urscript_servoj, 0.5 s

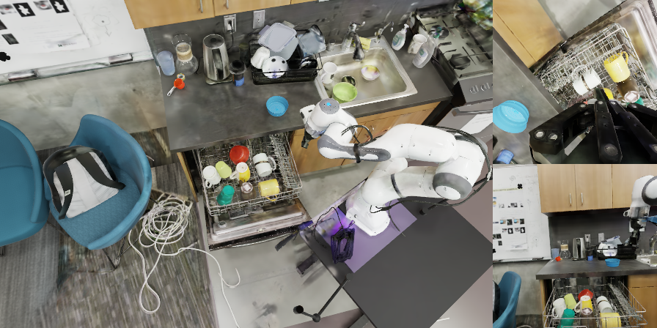R joints 14 -40 5 -158 -1 129 -14, 354 109 189, 18 -2 -98, -52 85 -11, 0. Camera -90 767 1436, 36 -27 -89, -60 -80 0
servoj([0.2481, -0.7043, 0.0890, -2.7656, -0.0097, 2.2476, -0.2374])
rq_move(255)

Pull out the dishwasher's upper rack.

servoj([0.3448, -0.4436, 0.1183, -2.7781, 0.0166, 2.4752, -0.3301])
rq_move(254)
